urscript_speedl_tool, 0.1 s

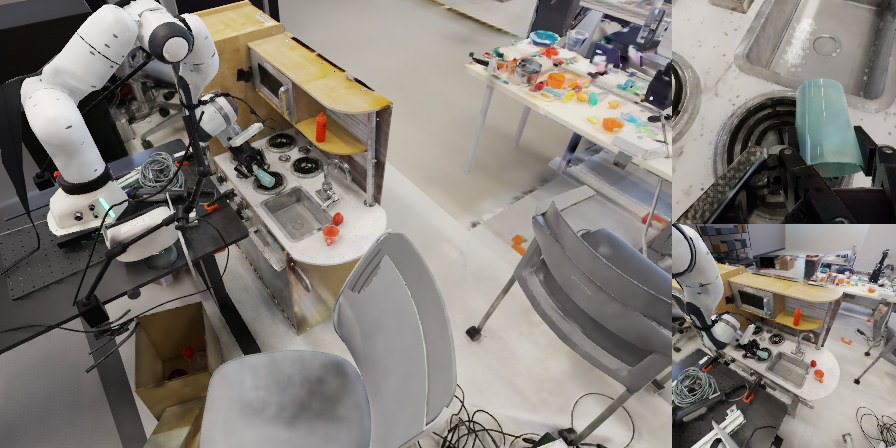R -279 1066 1273, 57 73 -38, -57 1 -82, 46. Camera 1118, 0 72 69, 100 0 0

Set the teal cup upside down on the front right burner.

speedl(in_tool([0.000, 0.000, 0.000, 0.00, 0.00, 0.00]), a=5)
rq_move(238)
